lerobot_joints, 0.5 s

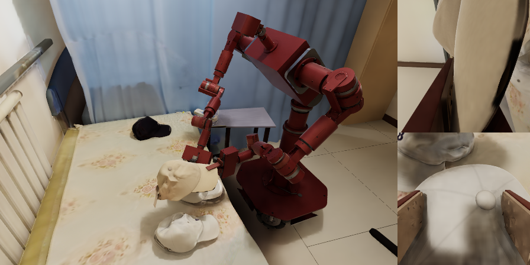R joints -13 105 42 -46 12 26 2, 508 114 133, 56 54 -62, 70 -71 1, 56. L joints -6 85 32 -86 -146 -117 149, 451 221 251, 97 21 8, 8 1 -100, 6. Camera 767 945 988, -28 -78 -56, -94 34 0
{"right_j1.pos": -13.1, "right_j2.pos": 105.3, "right_j3.pos": 42.2, "right_j4.pos": -45.7, "right_j5.pos": 11.5, "right_j6.pos": 26.1, "right_j7.pos": 1.8, "right_grip.pos": 76, "left_j1.pos": -5.6, "left_j2.pos": 85.5, "left_j3.pos": 31.8, "left_j4.pos": -86.3, "left_j5.pos": -145.8, "left_j6.pos": -117.1, "left_j7.pos": 149.3, "left_grip.pos": 8}

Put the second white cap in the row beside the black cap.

{"right_j1.pos": -11.6, "right_j2.pos": 106.6, "right_j3.pos": 42.4, "right_j4.pos": -41.9, "right_j5.pos": 13.1, "right_j6.pos": 25.5, "right_j7.pos": 0.6, "right_grip.pos": 73, "left_j1.pos": -5.8, "left_j2.pos": 85.6, "left_j3.pos": 32.1, "left_j4.pos": -86.3, "left_j5.pos": -145.9, "left_j6.pos": -117.2, "left_j7.pos": 149.2, "left_grip.pos": 0}
